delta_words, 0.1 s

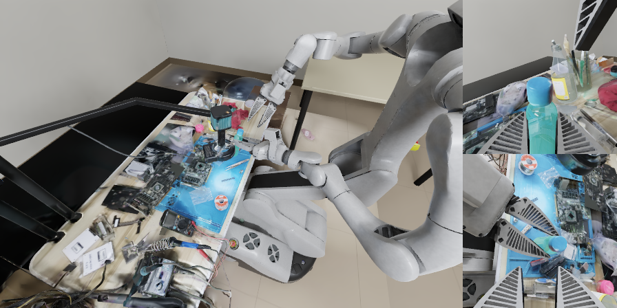R 103 557 691, -47 86 -20, -86 -40 30, 43. L 32 635 654, -73 26 63, 68 25 69, 35. Camera 748, 0 74 67, 100 0 0

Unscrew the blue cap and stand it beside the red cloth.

R left 13 up 6 near 3 tipaway 1 tipright 1 open 1 L right 3 down 1 away 2 tipnear 2 tipleft 4 close 10
